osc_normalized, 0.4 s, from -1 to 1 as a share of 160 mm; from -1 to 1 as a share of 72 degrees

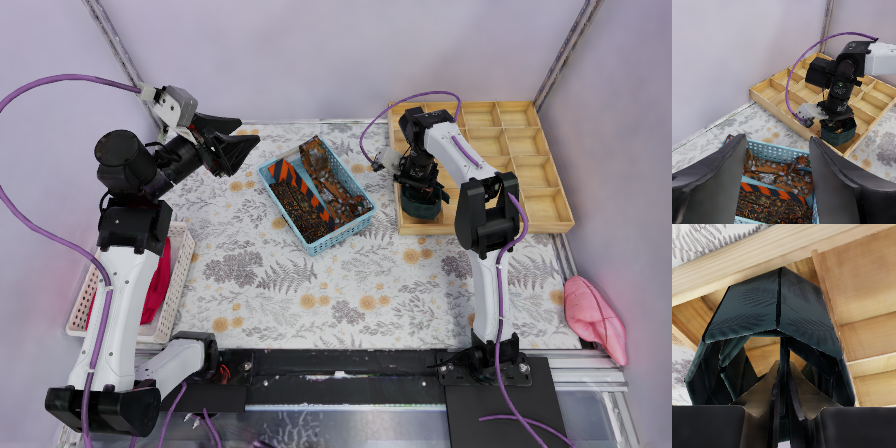R 421 -208 82, 2 4 -100, 94 -34 1, 4. L 305 169 451, 70 -71 8, -71 -70 2, 47. Camera -171 -1 960, 50 2 -87, 1 -100 -2

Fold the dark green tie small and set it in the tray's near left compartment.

[-0.032, -0.029, -0.026, 0.021, -0.002, -0.111, 1.00, 0.000, 0.000, 0.000, 0.000, 0.000, 0.000, -0.13]
